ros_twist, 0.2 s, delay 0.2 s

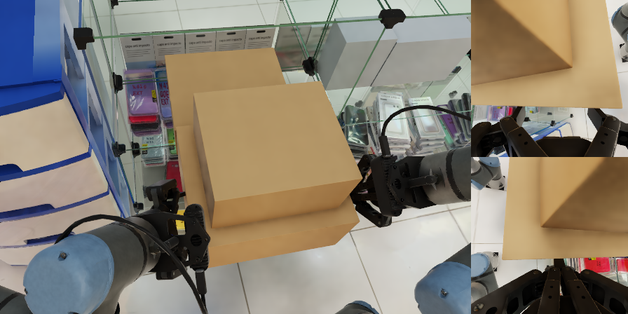R 248 -304 713, 31 41 -86, 94 -1 33, 1. L 252 -9 705, 44 -42 -79, -87 0 -49, 88. Camera 16 5 1319, 49 -18 -86, -20 -98 9

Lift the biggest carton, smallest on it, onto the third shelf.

right_twist: {linear: {x: -0.003, y: 0.006, z: 0.010}, angular: {x: 0.00, y: 0.00, z: 0.00}}
right_gripper: {position: 0.000}
left_twist: {linear: {x: -0.002, y: 0.008, z: 0.006}, angular: {x: 0.00, y: 0.00, z: 0.00}}
left_gripper: {position: 0.088}
